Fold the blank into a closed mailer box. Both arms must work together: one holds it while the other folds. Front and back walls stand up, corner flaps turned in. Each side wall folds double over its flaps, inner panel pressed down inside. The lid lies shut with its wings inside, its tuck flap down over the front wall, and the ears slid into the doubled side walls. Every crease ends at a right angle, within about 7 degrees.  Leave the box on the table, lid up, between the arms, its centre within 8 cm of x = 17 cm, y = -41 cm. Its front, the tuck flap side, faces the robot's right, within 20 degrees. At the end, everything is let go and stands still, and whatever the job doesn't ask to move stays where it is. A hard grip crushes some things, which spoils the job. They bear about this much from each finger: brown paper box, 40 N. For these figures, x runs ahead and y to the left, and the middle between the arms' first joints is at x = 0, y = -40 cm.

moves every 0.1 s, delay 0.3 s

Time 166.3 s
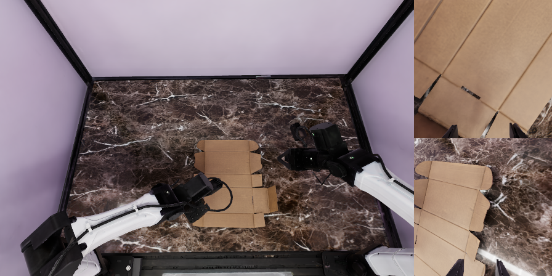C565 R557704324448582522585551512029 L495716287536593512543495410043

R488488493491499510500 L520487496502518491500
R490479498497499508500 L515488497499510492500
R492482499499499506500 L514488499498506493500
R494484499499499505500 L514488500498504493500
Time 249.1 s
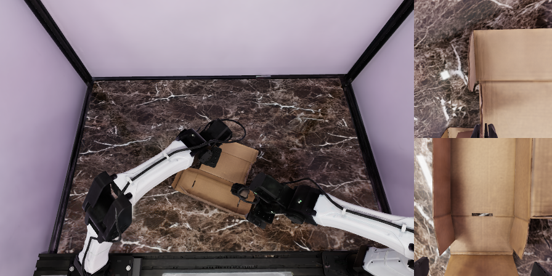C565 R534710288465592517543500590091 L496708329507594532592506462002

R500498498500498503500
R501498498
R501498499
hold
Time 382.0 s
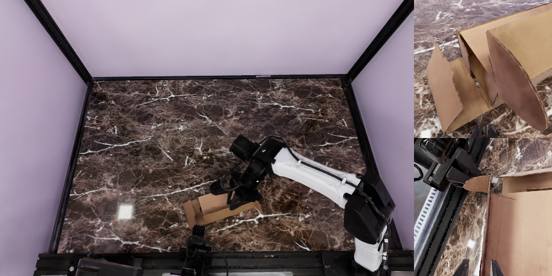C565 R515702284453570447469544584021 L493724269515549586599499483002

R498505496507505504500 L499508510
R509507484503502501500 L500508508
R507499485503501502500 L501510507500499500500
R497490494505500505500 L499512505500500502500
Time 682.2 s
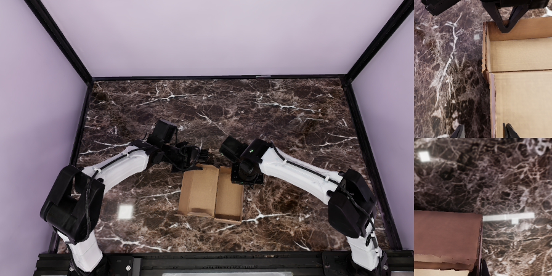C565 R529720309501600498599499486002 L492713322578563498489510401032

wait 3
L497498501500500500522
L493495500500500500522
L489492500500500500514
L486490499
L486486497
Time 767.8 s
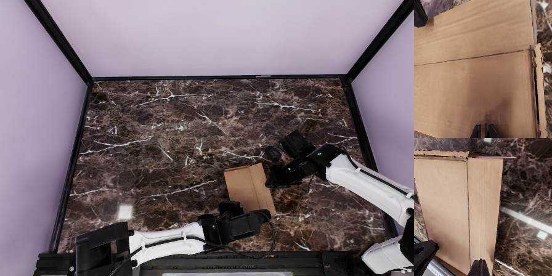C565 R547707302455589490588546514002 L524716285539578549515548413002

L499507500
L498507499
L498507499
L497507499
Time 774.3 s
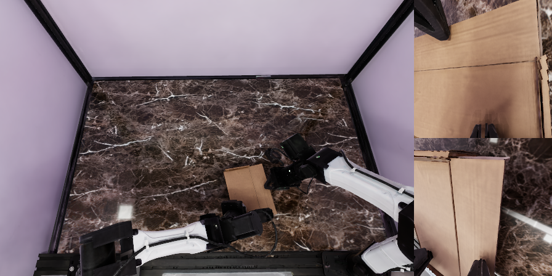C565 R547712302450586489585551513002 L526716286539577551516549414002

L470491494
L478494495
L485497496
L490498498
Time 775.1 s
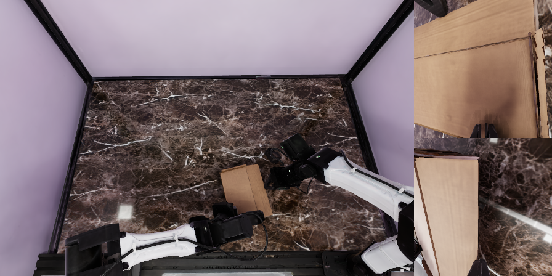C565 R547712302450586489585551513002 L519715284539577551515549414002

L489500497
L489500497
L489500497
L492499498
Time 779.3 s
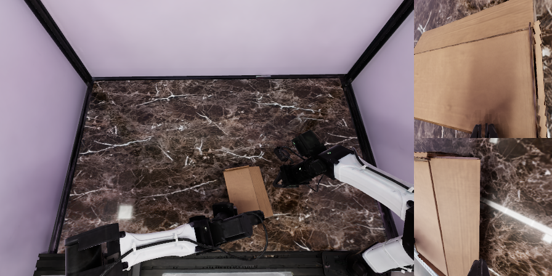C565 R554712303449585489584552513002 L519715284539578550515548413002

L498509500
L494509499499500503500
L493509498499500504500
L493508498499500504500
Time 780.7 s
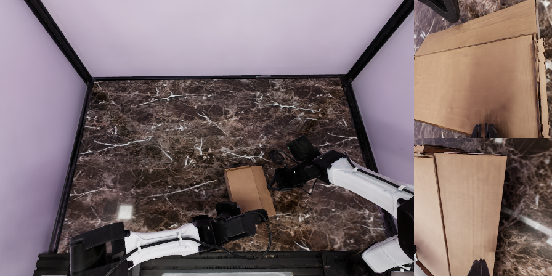C565 R550717302446583489582556514002 L522715285541576550516548414002

R491510500498500505500 L493508498499500504500
R492508500498500504500 L493508498499500504500
R494507501498501502500 L493508498499500504500
R495506500 L493508499499500504500
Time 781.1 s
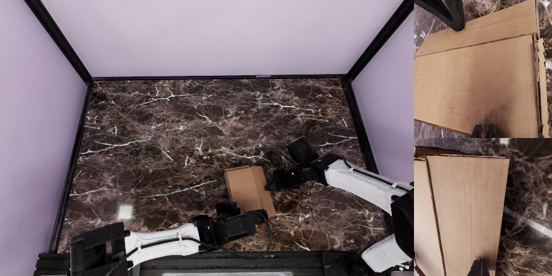C565 R548719302442581488579559514002 L522715285541576550516548414002

R496506500 L493508499499500504500
R496507499 L493508499499500504500
R497506499 L493508498499500504500
R498504499 L493508498499500504500
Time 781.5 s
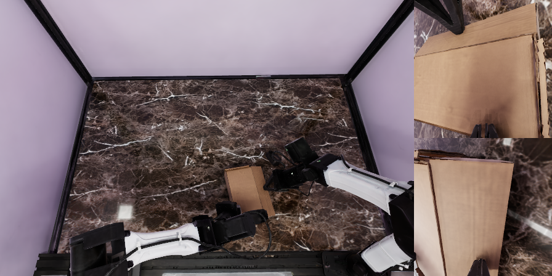C565 R547719302441580489578560513002 L522715285541576550516548414002

L493508498499500504500
L493508498499500504500
L493508498499500504500
L493508498499500504500
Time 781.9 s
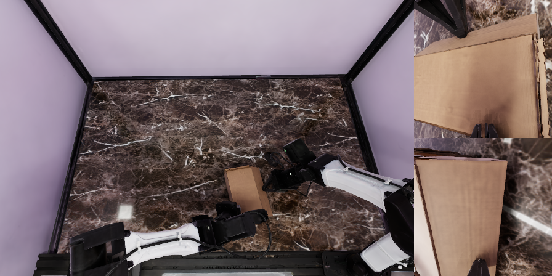C565 R547721302440579488578561512002 L522715285541576550516548414002

L493508499499500504500
L493508499499500504500
R498501499500499501500 L493508499499500504500
R496501499500499502500 L493508498499500504500
R494501499500500503500 L493508498499500504500
R493501499499500504500 L493508498499500504500
R492499499499500504500 L493508498499500504500
R492498499499500504500 L493508498499500504500
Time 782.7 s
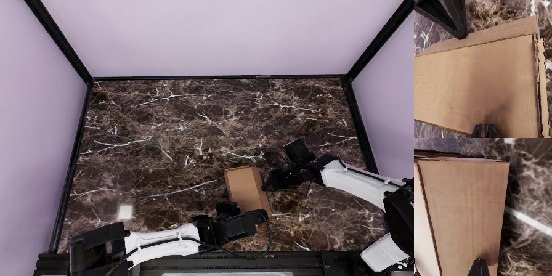C565 R546721302439579487578562512002 L522715285541576550516548414002

R492496499500500503500 L493508498499500504500
R493494499500500503500 L493508499499500504500
R496492500 L493508499499500504500
R498489501 L493508499499500504500
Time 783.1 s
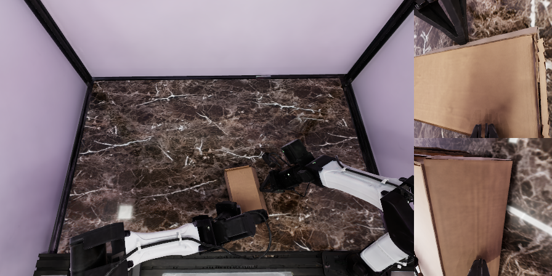C565 R544721301437576487576564512002 L522715285541576550516548414002

R498487501 L493508498499500504500
R497484501 L493508498499500504500
R496484501 L493508498499500504500
R495484502 L493508498499500504500
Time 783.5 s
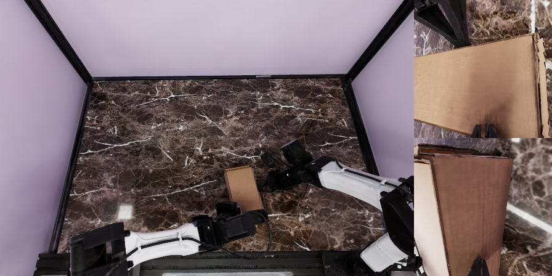C565 R543720301436576486575565511002 L522715285541576550516548414002

R494484504 L493508498499500504500
R494484505502500502500 L493508499499500504500
R494484506503500502500 L493508499499500504500
R495484506503500502500 L493508499499500504500
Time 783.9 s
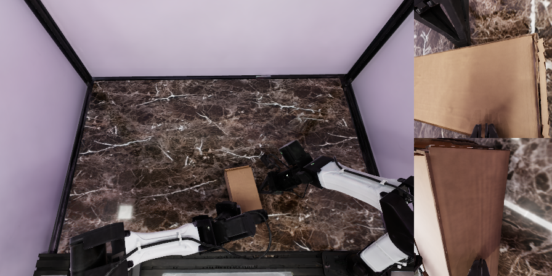C565 R543720299437576484575565510002 L522715285541576550516548414002

R496484506503501502500 L493508498499500504500
R496484506503501502500 L493508498499500504500
R496484506503500502500 L493508498499500504500
R496486506503500502500 L493508498499500504500
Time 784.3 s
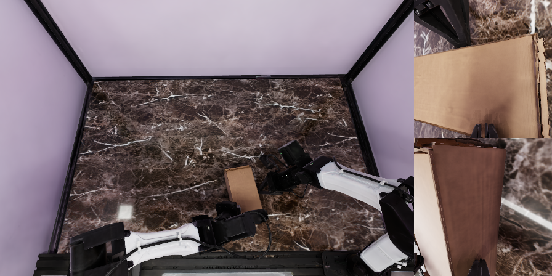C565 R542720299437576484575565510002 L522715285541576550516548414002

R498490505 L493508498499500504500
R499496502 L493508498499500504500
L493508499499500504500
L493508498499500504500
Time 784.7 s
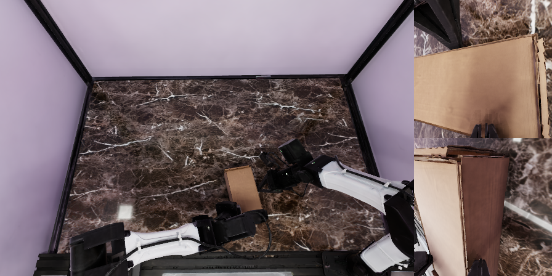C565 R541717301436575486575566511002 L522715285541576551517548414002

L493508498499500504500
L493508498499500504500
L493508499499500504500
L493508499499500504500
R498499501 L493508498499500504500
R498499500 L493508498499500504500
R497500500 L493508498499500504500
R497500500 L493508499499500504500
R497500500 L493508499499500504500
R497500500 L493508498499500504500
R498500500 L493508498499500504500
R498500500 L493508498499500504500
R498500500 L492508499499500504500
R498500500 L493508498499500504500
R498500500 L493508498499500504500
R498500501 L493508498499500504500
R498500501 L493508499499500504500
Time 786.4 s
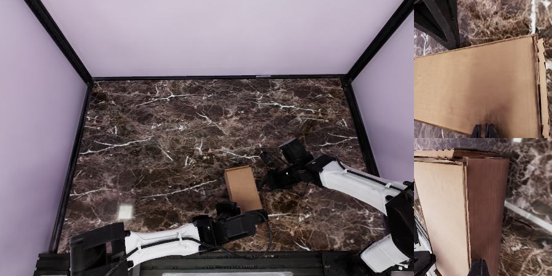C565 R541716301436575486575566511002 L522715285541576551517548414002

L493508499499500504500
L493508498499500504500
L493508498499500504500
L493508498499500504500
L493508498499500504500
L493508498499500504500
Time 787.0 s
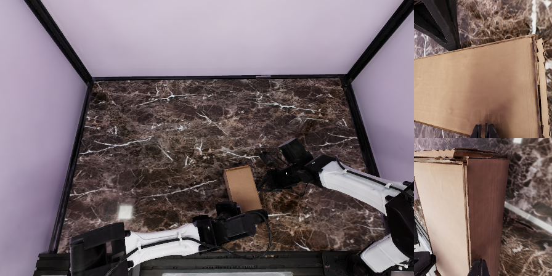C565 R541716301436575487574566511002 L522715285541576551517549414002

L494504498499500504500
L496499498499499504500
L497491499499499503500
L498483499499499503500
R502501499 L497474499
R504502498 L497464499
R506505499498501498500 L488456495500499497500
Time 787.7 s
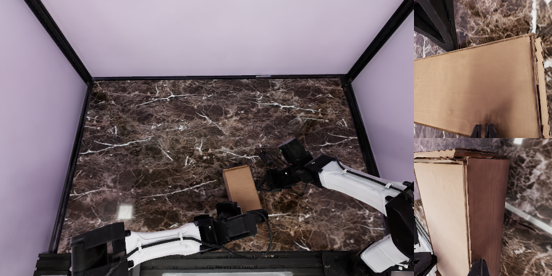C565 R540716301435575487574566513002 L521715285538578550515548414002

R506507499498501498500 L480449490501499494500
R504509498498501498500 L468448485501499491500
R502510497498501498500 L459452481502499490500
R499510495498502498500 L456465479502499490500
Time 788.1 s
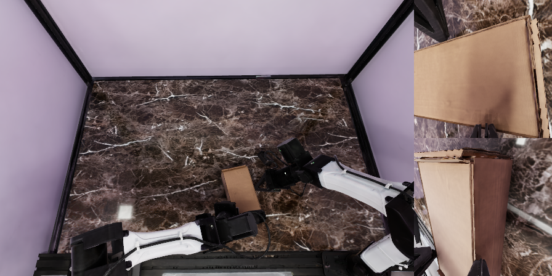C565 R539715301434574487573567513002 L516714284530582548510548413002

R496511492498501497500 L459477480502499491500
R492512489498501497500 L468484486502498491500
R491513487498501496500 L477484491503498491500
R491514488498502496500 L492480497503498490500
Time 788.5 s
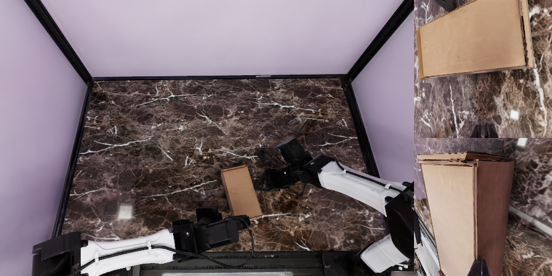C565 R537715301433573487572568514002 L501708277532582548510547412002

R493515489498503495500 L502477499503498489500
R495516490498504494500 L508475501504498488500
R497518492498504493500 L508476501504498489500
R500518494498504493500 L508476501504498489500
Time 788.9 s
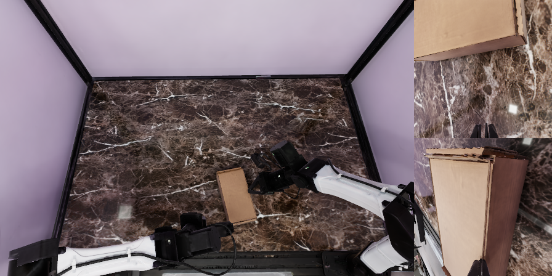C565 R531714297432572486570570515002 L493710275530583547510546412002

R502519496498504493500 L509475502504498489500
R508517500499504494500 L509477502503499489500
R513515502499504494500 L507483502502499492500
R521511505499504494500 L504492502501499495500
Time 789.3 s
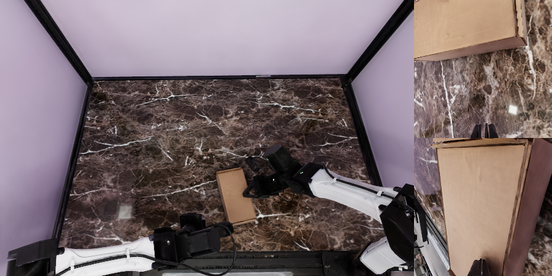C565 R528714295432572485570570514002 L494708275532581548512547413002

R527508506499503493500
R525508504499503493500 L500503500
R522508501500502494500 L499502499
R517507498500501494500 L500502499
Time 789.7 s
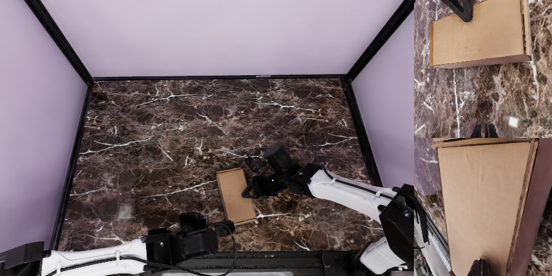C565 R528714296432572485570570513002 L496703275538578551517548414002

R515507497500501494500
R514507497500500494500
R514508497501501495500
R512507498501501495500
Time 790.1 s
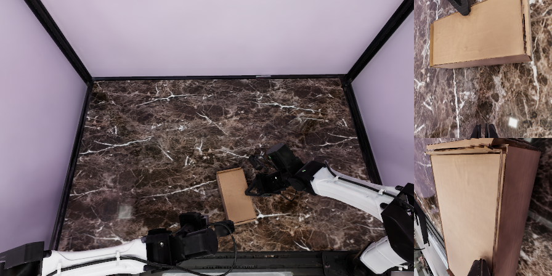C565 R530714296432572485571569512002 L496704275538577551517548414002

R510507499500501496500
R507507500500501496500
R505507500
R504506499
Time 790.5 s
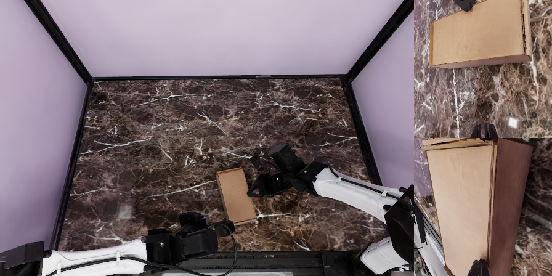C565 R533714296434574486573568512002 L496704275538577550517548414002

R503506499
R503506499
R503505499
R503505499
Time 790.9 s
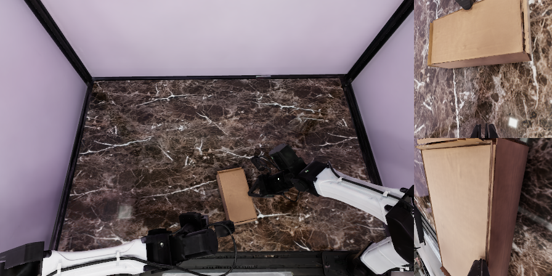C565 R533714296434574486573567513002 L496704275538578550517548414002

R503505499
R503505499
R503505499
R503505499
R502505499
R502505499
R502505499
R502504499
R502504499
R501501499
R499497498
R499492498
R499487499
R501479503
R500472505
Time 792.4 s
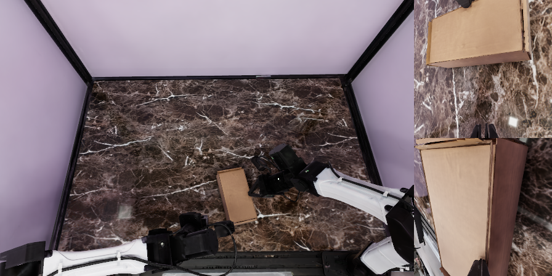C565 R533714296435574487573567513002 L496704275538578550516548414002

R501468510498499504500
R500462517500498507500
R496460524503497510500
R492462525504496512500
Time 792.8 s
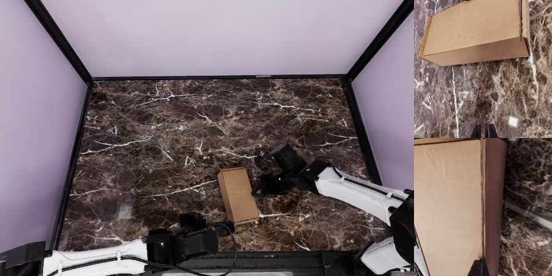C565 R538715295442580485580559508002 L495704275537578550516548414002

R488469516504495512500
R484473509503495512500
R481476506503495512500
R479476506503495512500
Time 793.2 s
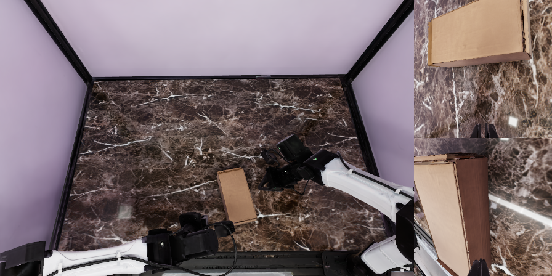C565 R542710301443581487581558507002 L495704275537578550516548414002

R479475508503495513500
R478475508504496513500
R480477508503496513500
R484482503502497511500
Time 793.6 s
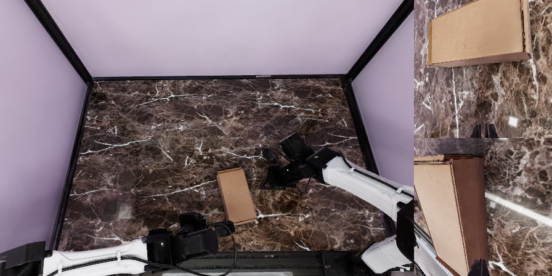C565 R543710301444582486582557507002 L495704275537578550516548414002

R489487501501498508500
R492491500500498506500
R495494500500499504500
R497496501
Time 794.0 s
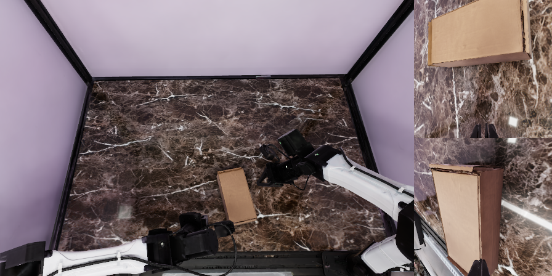C565 R539706303438577487577563511002 L495704275537578550516548414002

hold
hold
hold
hold
